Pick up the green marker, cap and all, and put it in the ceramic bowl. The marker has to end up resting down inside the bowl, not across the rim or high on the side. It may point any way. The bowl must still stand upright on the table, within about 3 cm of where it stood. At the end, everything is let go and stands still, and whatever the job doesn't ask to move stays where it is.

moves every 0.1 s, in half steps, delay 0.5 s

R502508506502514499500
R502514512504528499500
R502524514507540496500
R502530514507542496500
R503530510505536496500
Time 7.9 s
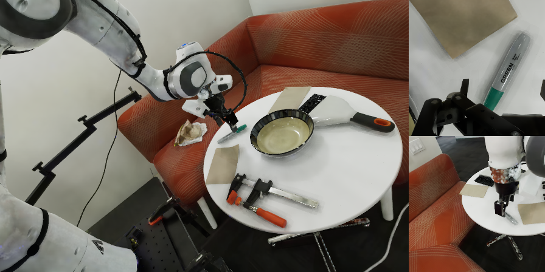C535 R459633418497600493438504578088e421483352

R504528507505536496500
R506524506505538496500
R506520506505536496500
R506516505505526496500
R505516503503516497500
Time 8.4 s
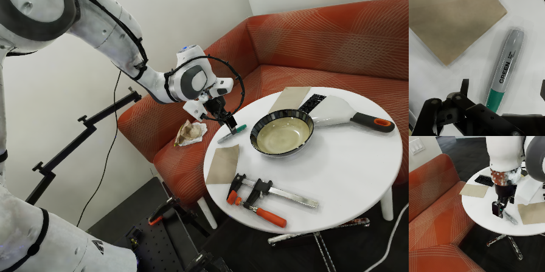C535 R459635419498600496451502587088e421484354

R504512501501510497500
R504510501501508497500
R505506503502506499500
R505504503502506499500
R505502503502506499460
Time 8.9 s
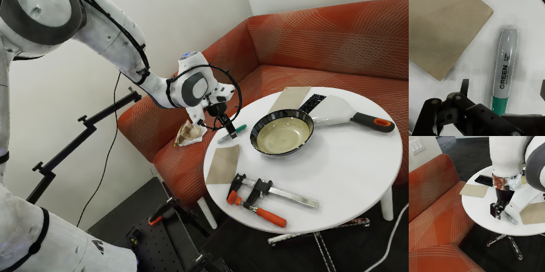C535 R459639420499600499467500594088e420487356

R505502503502506499460
R505502503500504500460
R503502501499502498460
R501502502499502498460
R498500501500500500460
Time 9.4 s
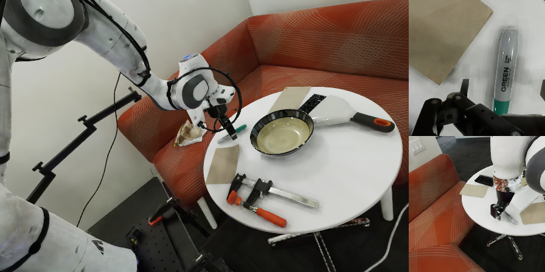C535 R459641420499600500469500595086e420488356

R498500501500500500460
R500500500500500500466
R502500499500500500476
R502500499500500500479
R502500499500500500479
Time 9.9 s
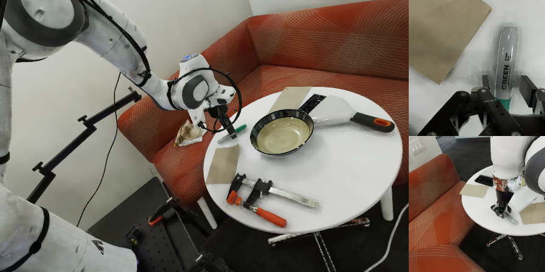C535 R459641420500600500471500596039e420488357

R500500500500500500479
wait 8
R500482500
R502466499
R506434494
R512406486
R527382466
R537368444
R547382429
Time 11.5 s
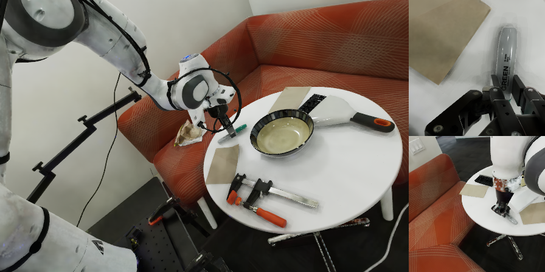C535 R459641420500600500471500596021e419488356

R551402417495496506490
R548426418495494506490
R550450419497492505490
R553464421497492503490
R549472424497492503490
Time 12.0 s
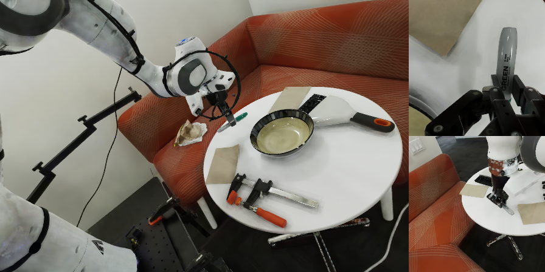C535 R466627421502600502473499596021e418481352

R554480424497494505490
R556486424497494505490
R553490429497494505490
R552498433499492504490
R547504443499492504490
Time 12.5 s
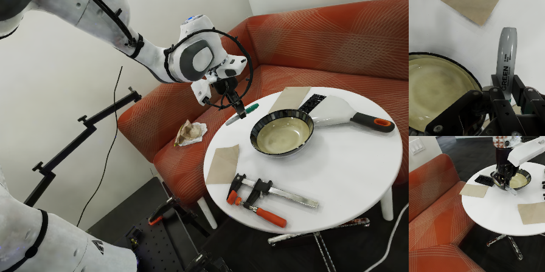C535 R479616410501600501473499596021e421473343

R542508453499494504490
R536514461499494504490
R531516471499494504490
R526514477501494504490
R520512485501494504490
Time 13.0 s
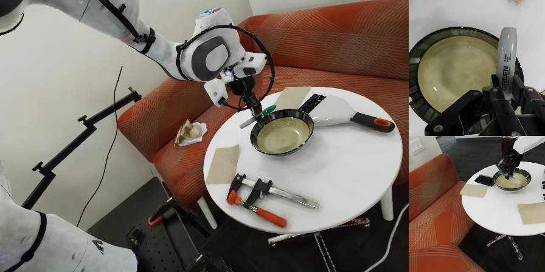C535 R491616398502600500473500596021e426473339

R517510488501494504490
R515508489501494504490
R515508489501494504490
R513508489501494504490
R513508489501494502490
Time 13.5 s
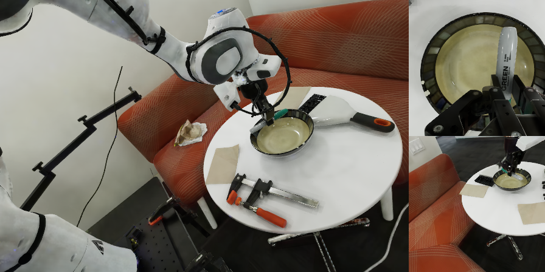C535 R498618392501600500473501596021e429475337

R512508490501494502490
R508504493501494502490
R506502494501494502490
R506500494501494502490
R505500494501494502490
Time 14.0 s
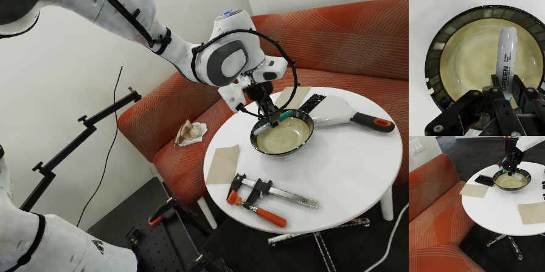C535 R500620390501600499473501596021e431476337

R505498494501494502490
R505498494501494502490
R501498497
hold
R494500502
